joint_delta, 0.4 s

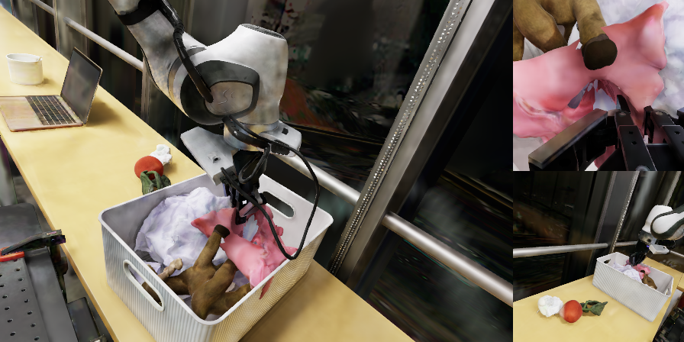R joints 0 26 -4 -112 1 144 1, 640 -45 156, 9 -2 -100, 10 99 -1, 14. Camera 299 -412 538, 61 63 -48, 78 -59 22

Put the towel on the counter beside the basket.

R502495499494499501506486
